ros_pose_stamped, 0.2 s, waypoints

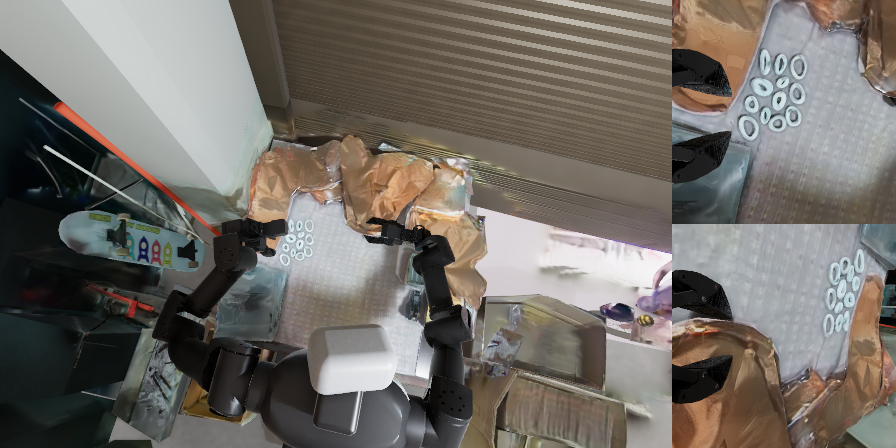R 552 -16 24, 17 72 -68, 96 2 26, 44. L 391 307 137, 8 -26 -96, -96 -29 0, 41. Camera 145 32 1368, 29 6 -96, 20 -98 0
right_pose: {position: {x: 0.5519, y: -0.0159, z: 0.0241}, orientation: {x: -0.602, y: -0.690, z: -0.355, w: 0.189}}
right_gripper: {position: 0.0440}
left_pose: {position: {x: 0.3911, y: 0.3072, z: 0.1374}, orientation: {x: 0.795, y: -0.591, z: 0.110, w: 0.079}}
left_gripper: {position: 0.0407}

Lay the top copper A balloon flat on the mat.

right_pose: {position: {x: 0.5516, y: -0.0163, z: 0.0239}, orientation: {x: -0.601, y: -0.690, z: -0.355, w: 0.189}}
right_gripper: {position: 0.0436}
left_pose: {position: {x: 0.3912, y: 0.3072, z: 0.1372}, orientation: {x: 0.795, y: -0.591, z: 0.110, w: 0.079}}
